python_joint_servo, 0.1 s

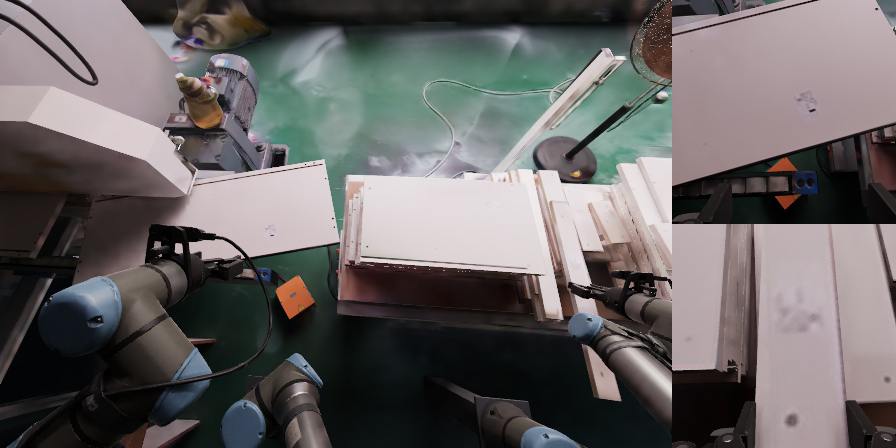R joints -111 -96 -134 -15 99 -18, 434 -637 257, 47 -2 -88, -3 -100 0, 59. L joints -46 -53 -109 -86 72 42, 371 423 592, 49 1 -87, -3 -100 -3, 88. Camera 231 125 1150, 39 7 -92, 7 -100 -4
right.servo_j([-1.945, -1.682, -2.334, -0.264, 1.736, -0.312])
right.gripper.move(0.059)
left.servo_j([-0.807, -0.926, -1.907, -1.496, 1.260, 0.727])
left.gripper.move(0.088)

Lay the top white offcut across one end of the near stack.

right.servo_j([-1.946, -1.662, -2.323, -0.288, 1.737, -0.313])
right.gripper.move(0.020)
